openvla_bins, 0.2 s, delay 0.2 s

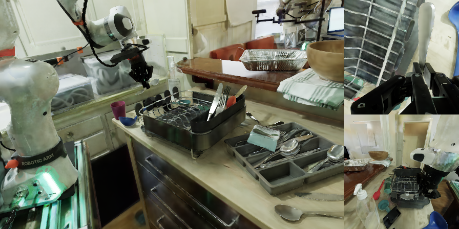R -120 -132 1011, 30 90 31, -85 11 51, 9. Camera 484, -10 -90 -43

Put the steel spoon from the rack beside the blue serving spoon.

128 150 138 129 122 128 0
